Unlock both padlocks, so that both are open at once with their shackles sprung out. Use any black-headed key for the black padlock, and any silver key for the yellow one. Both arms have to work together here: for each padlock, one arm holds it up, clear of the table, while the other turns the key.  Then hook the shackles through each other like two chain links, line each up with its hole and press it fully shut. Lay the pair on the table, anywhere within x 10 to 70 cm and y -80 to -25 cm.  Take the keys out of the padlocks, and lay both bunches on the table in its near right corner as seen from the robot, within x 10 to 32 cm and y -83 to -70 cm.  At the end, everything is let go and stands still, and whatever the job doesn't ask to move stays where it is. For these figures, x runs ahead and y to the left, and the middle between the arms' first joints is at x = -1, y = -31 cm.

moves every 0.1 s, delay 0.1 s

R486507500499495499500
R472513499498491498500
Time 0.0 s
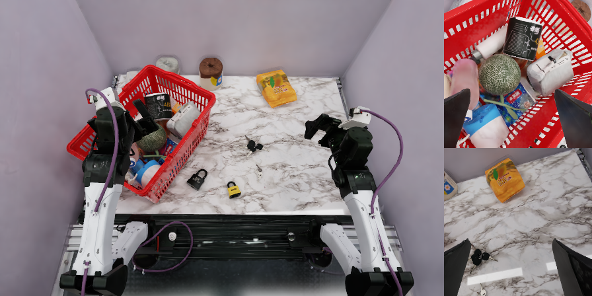C562 R591678370504524597597523490104 L437666361484542590591471529104

R461519499497487496500
R458520499497486495500
R462518501498488495500
R464517502499489495500
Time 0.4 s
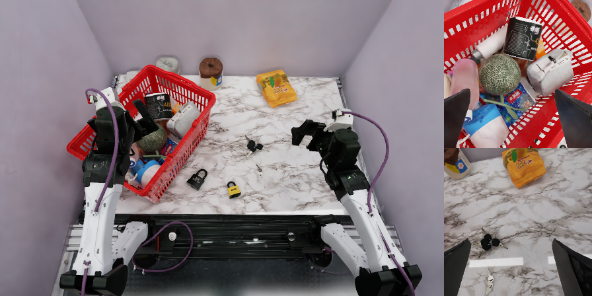C562 R578685368489529595598521504104 L437666361484542590591471529104

R464516502500489495500
R463515501500488495500
R463514501501488495500
R462514500501488495500
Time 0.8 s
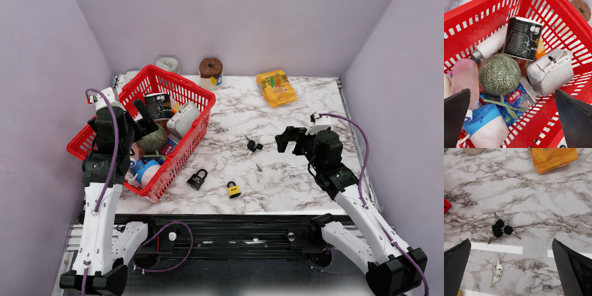C562 R563693367475535590596517520104 L437666361484542590591471529104

R462514499502489495500
R462514499502489496500
R462514498502489496500
R462514498502489496500
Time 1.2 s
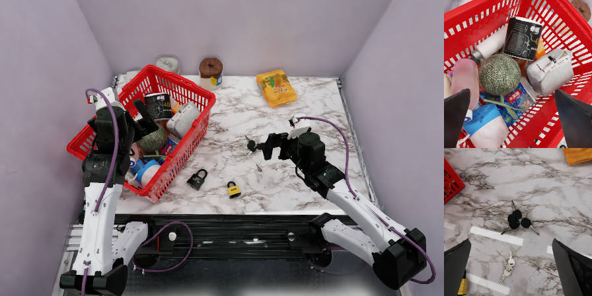C562 R550700365463540584593514534104 L437666361484542590591471529104

R462513497502489496500
R462514496502488496500
R462514495502488497500
R461514494502488497500
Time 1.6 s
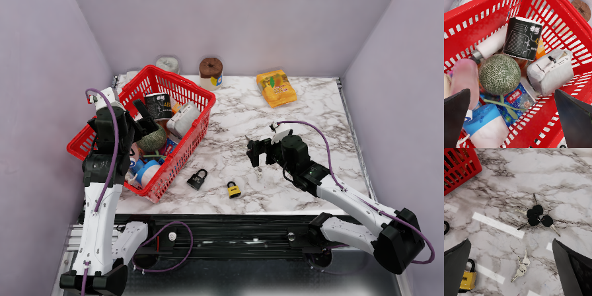C562 R539706362455544578588511546104 L437666361484542590591471529104

R460514492502488497500
R459514491502487498500
R459513492502487498500
R458511492502487499500
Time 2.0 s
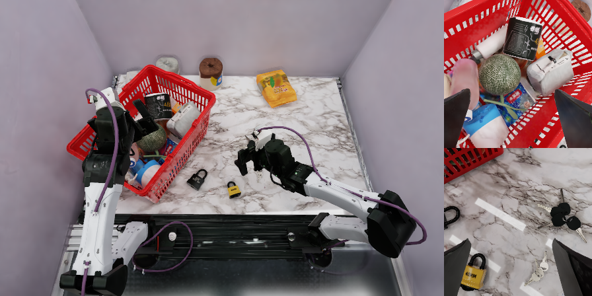C562 R527714358447549569582508557104 L437666361484542590591471529104

R456509491502486499500
R454505491503486500500
R452500491504486502500
R452499491504486502500
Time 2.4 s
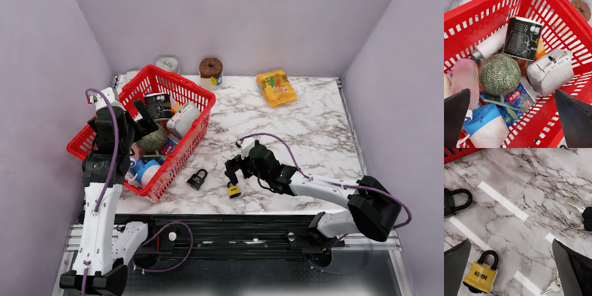C562 R516724351441556558572505569104 L437666361484542590591471529104

R454500491503486502500
R464495496503489503500
R468494497503491504500
R471492498504492504500
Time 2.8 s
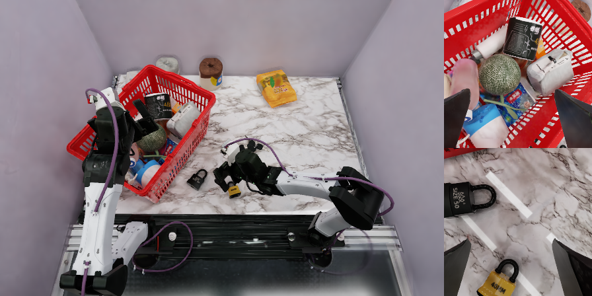C562 R507729348436558550565505576104 L437666361484542590591471529104

R470492497504492504500
R472493497503493503500
R476492499503494503500
R478490500503495504500
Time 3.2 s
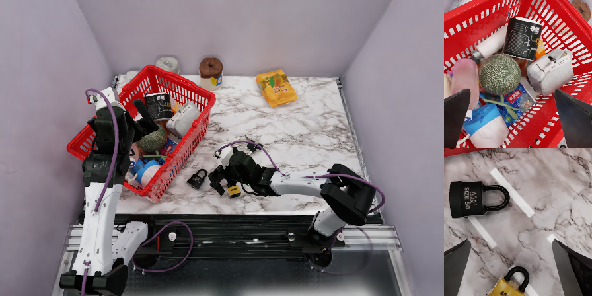C562 R502731345434559546560505580104 L437666361484542590591471529104

R480490501503495504500
R480490500503496503500
R479491501503496503500
R480491500503496503500
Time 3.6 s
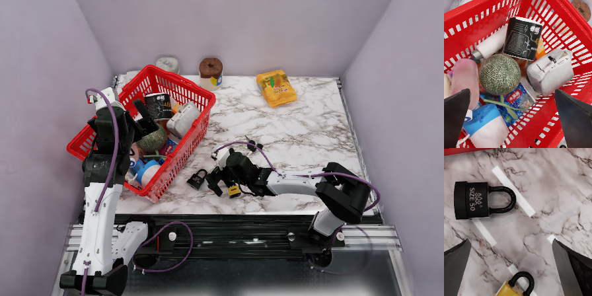C562 R500732344433560544557505582104 L437666361484542590591471529104

R484491502503497503500
R487489503503497504500
R487487504503498504500
R487487504503498504500
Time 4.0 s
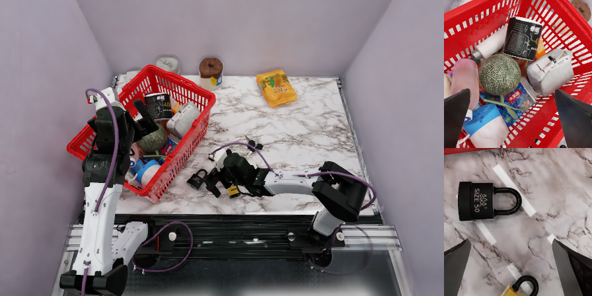C562 R498733343432560542556504583104 L437666361484542590591471529104

R488487505503499504500
R488487504503499504500
R490489504503499504500
R493493502502499503500
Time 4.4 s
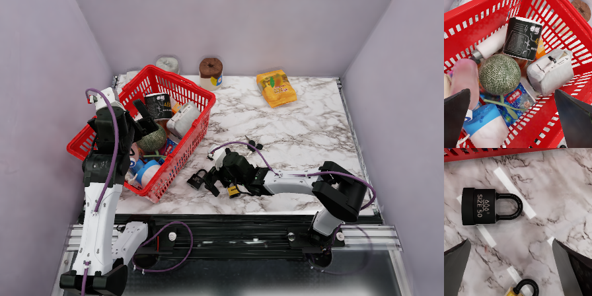C562 R496731344430558543555504583104 L437666361484542590591471529104

R497497501
hold
hold
hold
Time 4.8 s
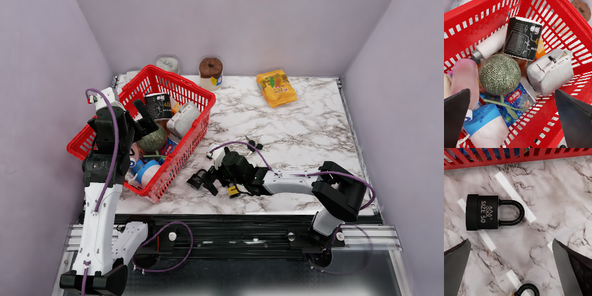C562 R495730345429556543554504584104 L437666361484542590591471529104

R490504498
R480507497
R472511496
R473512496
R484508500500503500500
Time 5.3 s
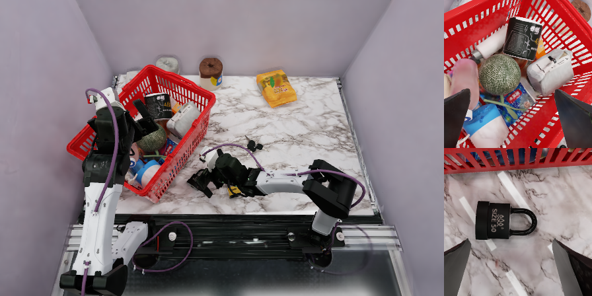C562 R487733342428557540551504586104 L437666361484542590591471529104

R489507504500505501500
R491507507500505501500
R493506507500505501500
R495509506500504501500
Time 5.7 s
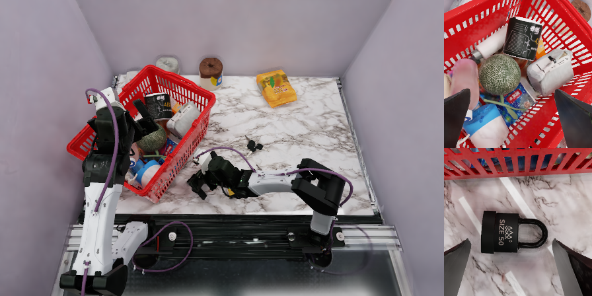C562 R483736342428557541551503586104 L437666361484542590591471529104

R497508505499504501500
R496507506499504501500
R498505505499504501500
R498504505500504501500
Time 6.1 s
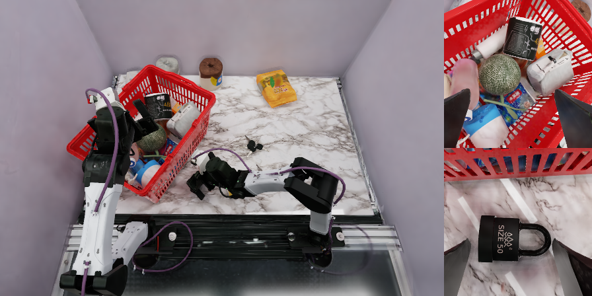C562 R481739343428557541551503586104 L437666361484542590591471529104

R498505505500504501500
R498507506499504501500
R498508506499504500500
R499505505499503500500
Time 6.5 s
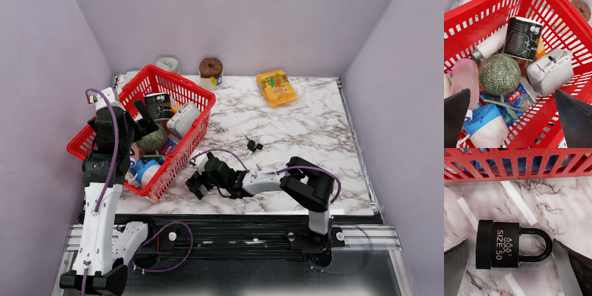C562 R480741344429557541551503586104 L437666361484542590591471529104

R500502504499503501500
R502501504499503501500
R503501503499503501500
R503502503499503500500
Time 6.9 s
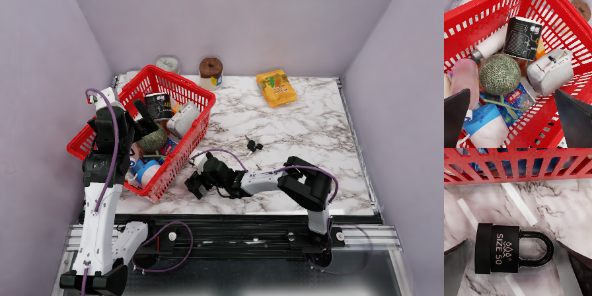C562 R480741344428556541551503586104 L437666361484542590591471529104

R504502502499503500500
R504503502499503500500
R504503502499503499500
R504503502
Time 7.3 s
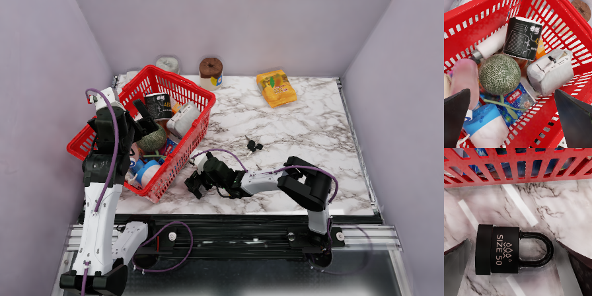C562 R479740345428555542553504585104 L437666361484542590591471529104

R503503500
R503503500
R502503499
R503503499
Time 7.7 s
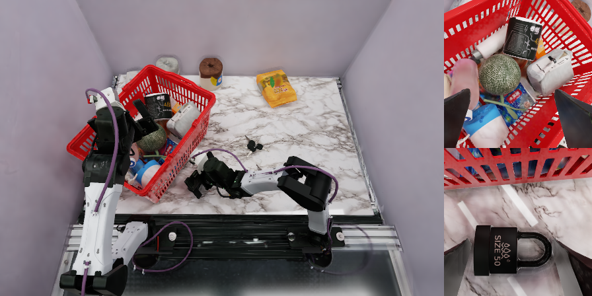C562 R480740345429555543554504584104 L437666361484542590591471529104

R502503498
R502503498
R502503499
R502502499
R501502499
R501501499
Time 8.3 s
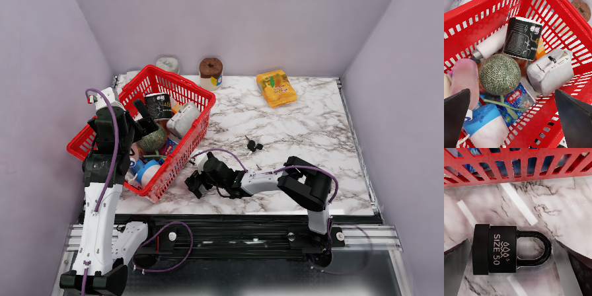C562 R480741345429556543554504584104 L437666361484542590591471529104

hold
hold
R500500500500500500460
R500500500500500500460
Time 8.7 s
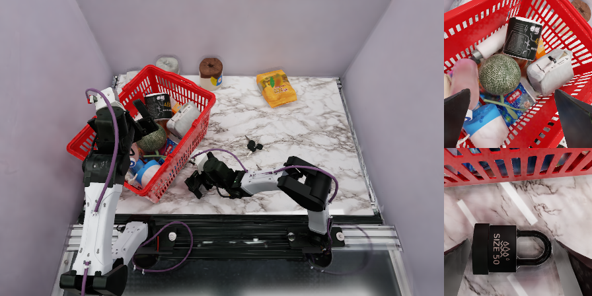C562 R480741345430556543554504584098 L437666361484542590591471529104

R500500500500500500460
R500500500500500500460
R500500500500500500460
R500500500500500500460
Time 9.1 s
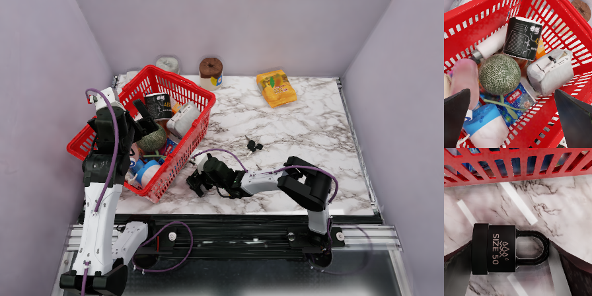C562 R480741345430556543554504584088 L437666361484542590591471529104

R508488495 L512498500497503493461
R516476491 L523496500495506486461
R516476491 L522495500495505487473
R520465490503499499490 L528489500496507484485
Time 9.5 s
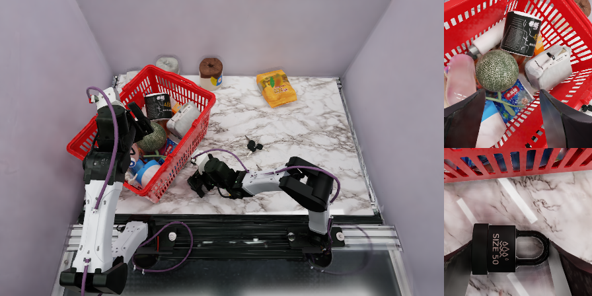C562 R484741343432560542554503584088 L440668361489547588590467529066

R516453492506498500490 L532486498496508482487
R511450494508497502490 L529485498496507483491
R509441496513494500490 L533486497495508480500
R509440497518491497490 L537487496493509478500
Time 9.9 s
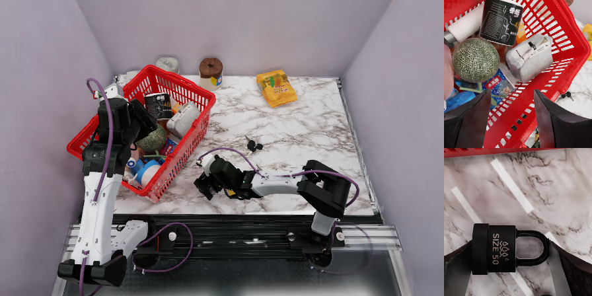C562 R490734340434562542553499585088 L447666362501552586586456526053

R512444497521490492490 L541485495491510476500
R512443499524489490490 L544483494490510474500
R510441502525489489490 L543483491488510474500
R508438505526488490490 L543484488487510473500
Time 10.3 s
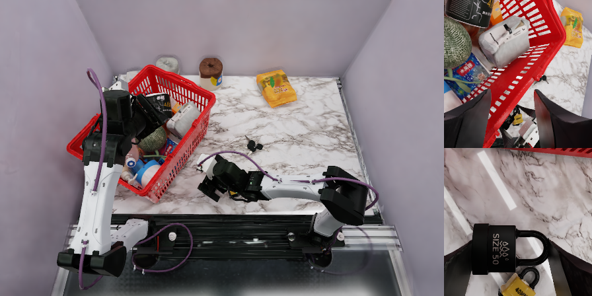C562 R496727337438565544543482588088 L456664362517557580578442524053

R507434507527489490490 L541483486486509474500
R508433506527488490490 L541483485485509474500
R509433506527489490490 L540483483484508475500
R510434505526489490490 L539482483483508475500
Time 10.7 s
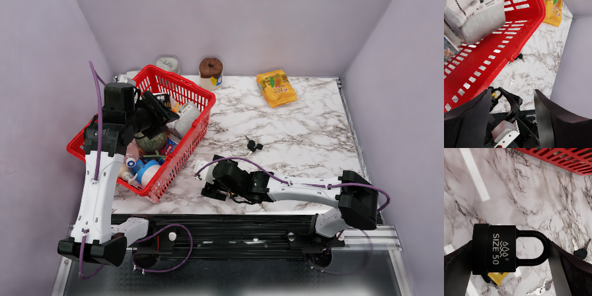C562 R500717337442566549527459587088 L467662360536561570565429528053

R511435506526489489490 L537482482482508475500
R512434505526489489490 L536481481481508475500
R512434505526490489490 L534480481480508476500
R513434505526490489490 L534479480480508477500
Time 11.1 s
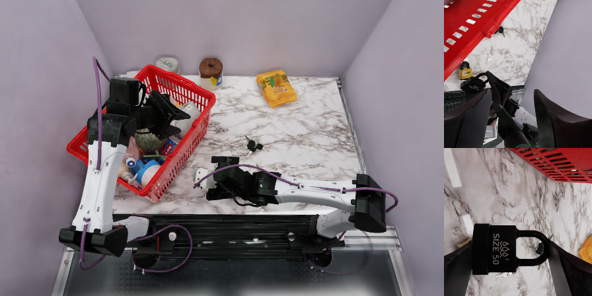C562 R504705336447565555505438578088 L477660357555562556549422539053

R514434505526490488490 L532478479479507478500
R515433506526490488490 L530479478478507478500
R515433506526491488490 L528478478477507478500
R516433505526491488490 L527478479477507479500
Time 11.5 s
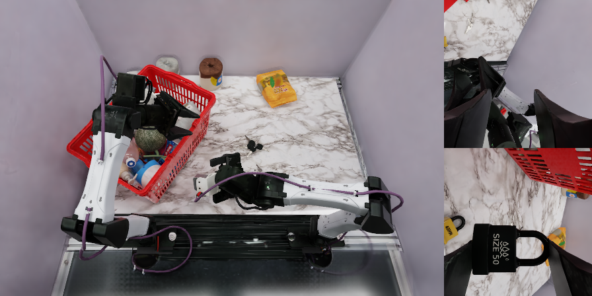C562 R508695336450562560485425565088 L485657353569560541537423552053

R517433505526491487490 L526478479476507480500
R518434504526491487490 L525477479476507480500
R518434505526491487490 L523476479475507480500
R519434505526492487490 L521476480474507481500
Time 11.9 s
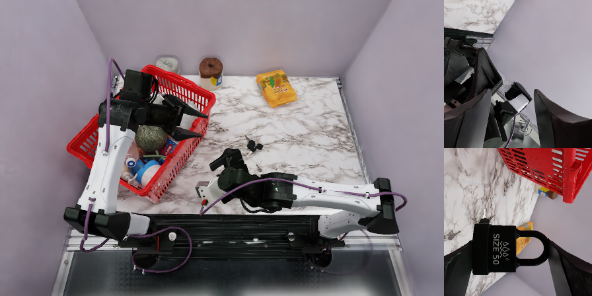C562 R511684336452558566465419547088 L492654350580555525528430566053

R519434505526492486490 L519476481474507482500
R519434504525492486490 L518476481473507482500
R520434504525492486490 L517476481473507483500
R521435504525492486490 L516476481472508483500
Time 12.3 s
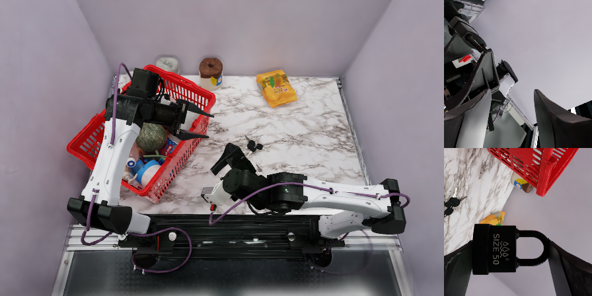C562 R514673336454554571447420526088 L497651347587548510522443580053

R521435504525492485490 L515476482471508483500
R520436504525493486490 L513477484472508484500
R517446504520495491490 L510479486478506487500
R510451504517497494490 L508482486480506489500
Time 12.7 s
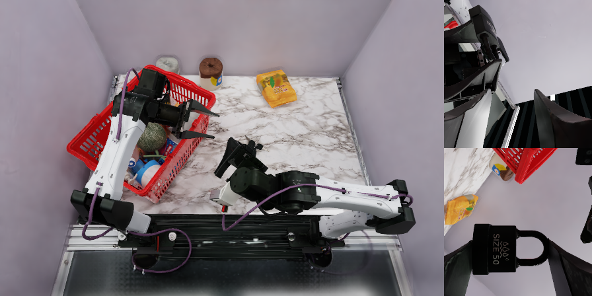C562 R516663337455549575433426508088 L501648344592539498520457588053

R505456504514498496490 L507484488482505490500
R500457504513499497490 L506487490483505491500
R500463504511500499490 L505490492485505492500
R497472504508501500490 L503492493489504494500
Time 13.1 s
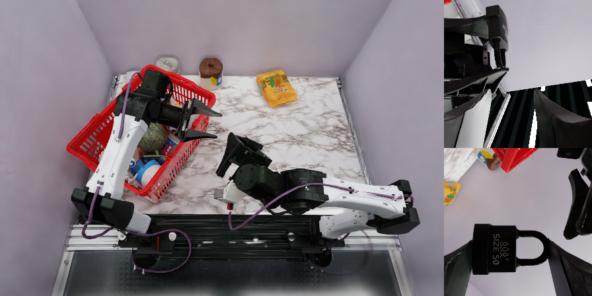C562 R516655337455544577428431497088 L502644342594532491520468593053

R497477503506501501490 L502494495492503495500
R496476503505502503490 L502496496493503496500
R496475503505502504490 L502496496494503496500
R496474503505502504490 L502495495494503496500
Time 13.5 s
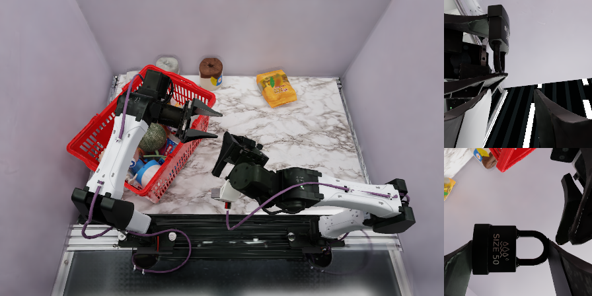C562 R513655338455545577426433496088 L503644342595530489520470593053

R497475503505502504490 L501496496495503497500
R500476503505502504490 L501498498496502498500
R503477503505503504490 L500500499497501499500
R505477503505503505490
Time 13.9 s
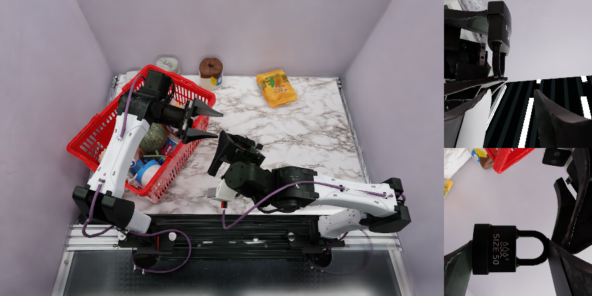C562 R511654338455545577426433495088 L503643341595527486521473594053

R505477503505503505490 L499499497
R505477502504503505490 L499500498
R505477502504503505490
R505479502504502504490
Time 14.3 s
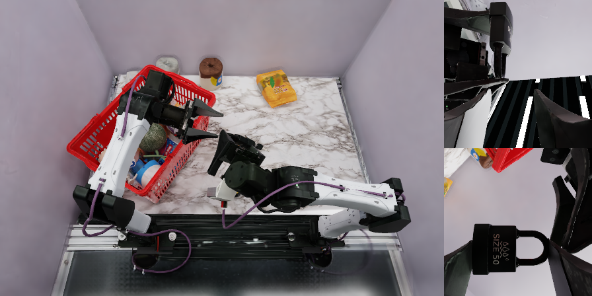C562 R512652338455543578427432495088 L503643341595526485522475594053

R504487501503501503490
R502494501
R501497500
R500497499
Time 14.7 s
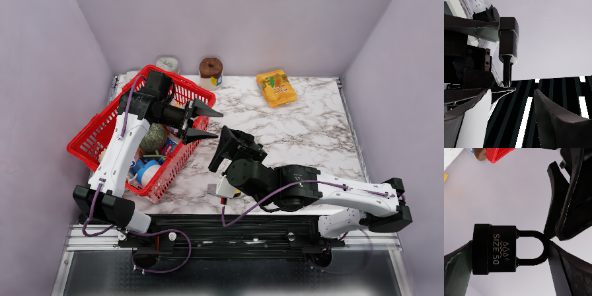C562 R512649339456540580427432494088 L503643341595526485522475594053

R501498499
hold
hold
hold
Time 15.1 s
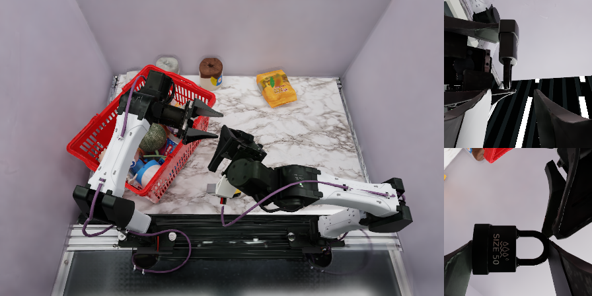C562 R512648339455540580428431494088 L503643341595526485522475594053

hold
R500503500
R499504500
R498505500
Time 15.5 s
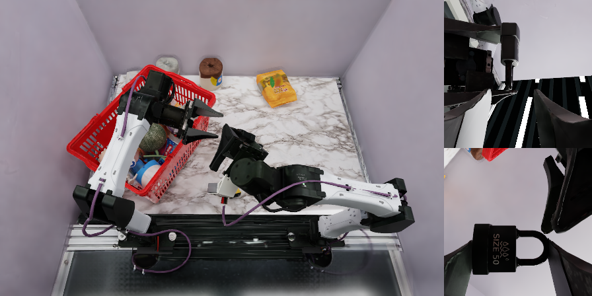C562 R513647339455539580429430494088 L503643341595526485522475594053

R498504500
R498504500
R499503500
R499503500
R499502500
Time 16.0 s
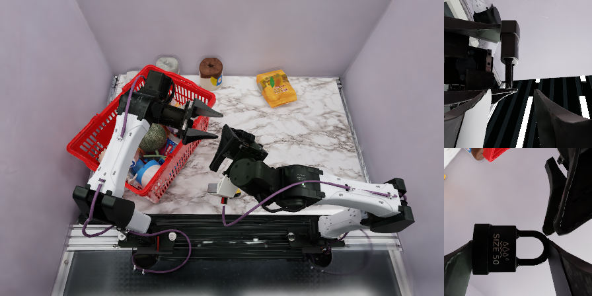C562 R513648339455539580429430494088 L503643341595526485522474594053

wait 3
R493496503499502499490
R487492505498504498490
R480490507498504498490
R478491507498504498490
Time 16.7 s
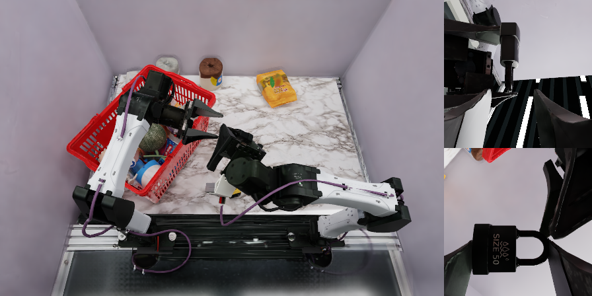C562 R508646339456540580428430495088 L503643340595526485522474594053

R482495506499503498490
R486495505499503498490
R489495505
R492495504
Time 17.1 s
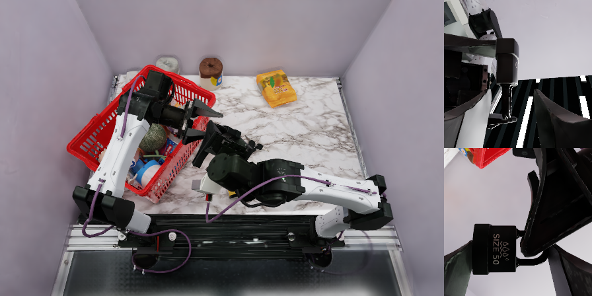C562 R502645340457541580427431496088 L503643340595526485522474594053

R493496504
R495497504
R495497504
R494497504
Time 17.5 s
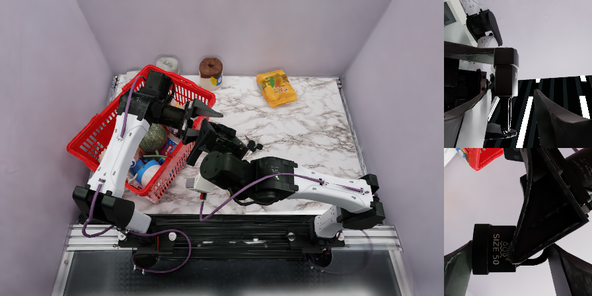C562 R499644340457542580427431496088 L503643340595526485522474594053

R494497504
R496497504
R499499504
R502499504
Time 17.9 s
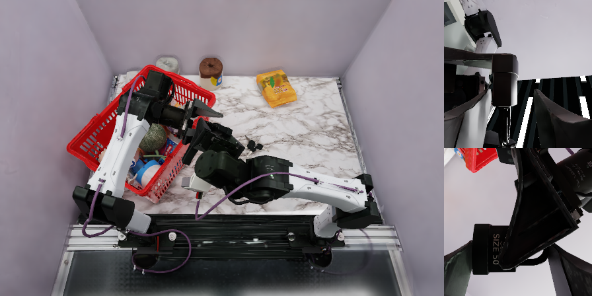C562 R497644341457542580427432496088 L503643341595526485522474594053

R502499503
R502498503
R502498503
R502499503
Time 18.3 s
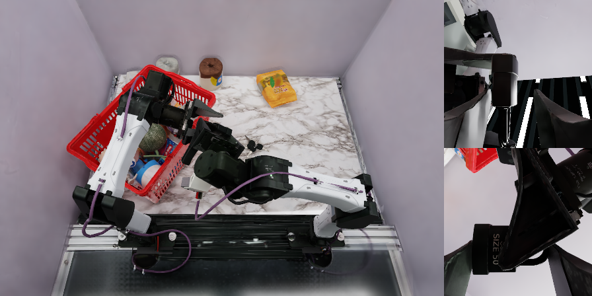C562 R497643341457542580427432497088 L503643341595526485522474594053

R503500503
R503500503
R502500502
R501499501
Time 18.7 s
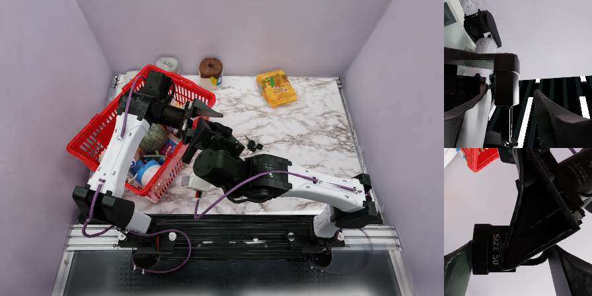C562 R497644341458542580427432498088 L503643341595526485522474594053

hold
hold
hold
hold
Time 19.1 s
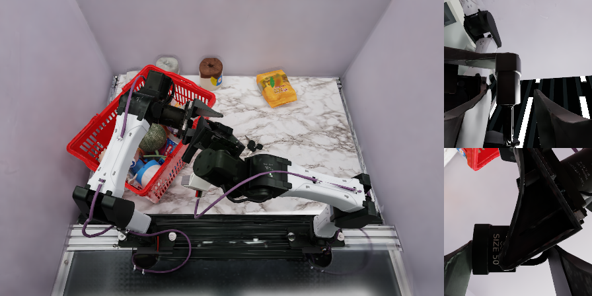C562 R498643341459542581427432498088 L503643341595526485522474594053

L500500500500500500460
L500499500500500500460
L500500500500500500460
R498500498 L501500500500500500477
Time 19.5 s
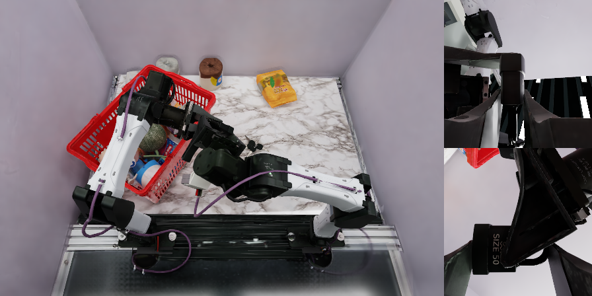C562 R498643342460542582427432499088 L503643340595526485522474594024

R498501498 L501500500500500500477
R498501499 L500500501500500500477
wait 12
R499500499500499500516
R499501499500499500516
